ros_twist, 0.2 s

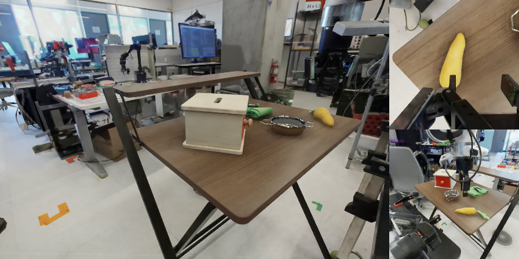R 521 -126 110, 0 -3 -100, 63 78 -2, 60. Camera 352 560 229, 69 -61 -38, -67 -74 -3

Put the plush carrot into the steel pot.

twist: {linear: {x: -0.015, y: -0.078, z: 0.005}, angular: {x: 0.00, y: 0.04, z: -0.39}}
gripper: {position: 0.060}
